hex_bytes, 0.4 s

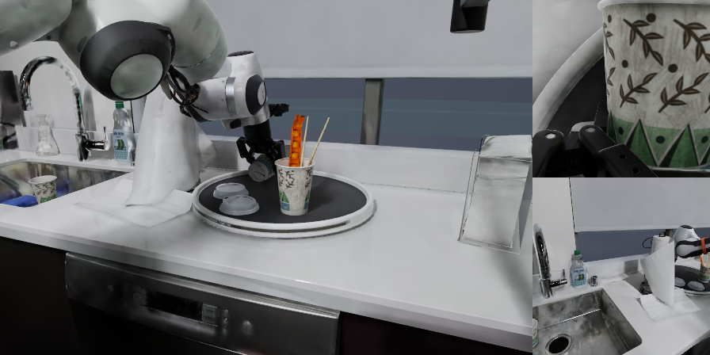R -3 261 1011, 17 93 33, 88 0 -47, 68. Camera 310, 0 27 96, 100 0 0

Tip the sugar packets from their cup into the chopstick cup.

7BB82D72278E7FB9C34F6
